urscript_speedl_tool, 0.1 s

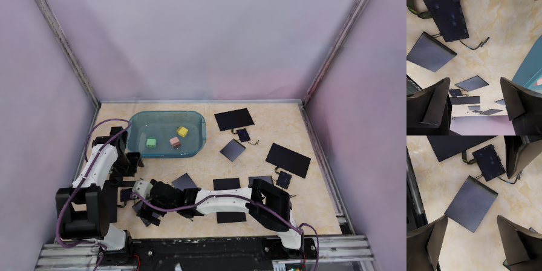R -184 878 277, -76 62 21, 25 -1 97, 86. L -245 851 390, 3 100 2, -3 -2 100, 86. Camera 949, 2 82 57, 100 -2 0

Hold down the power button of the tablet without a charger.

speedl(in_tool([0.010, -0.001, -0.003, 0.00, -0.03, 0.00]), a=5) # right
rq_move(0) # right
speedl(in_tool([0.000, 0.000, 0.000, -0.03, -0.02, -0.01]), a=5) # left
rq_move(0) # left
